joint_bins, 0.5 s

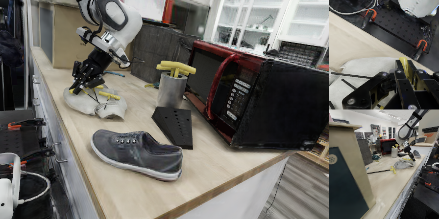R joints 62 6 -58 -137 2 101 -31, 311 12 65, -62 -9 -78, -43 87 24, 14. Camera 144 -657 307, 61 70 -38, 79 -59 18

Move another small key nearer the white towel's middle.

127 129 129 128 128 128 128 81
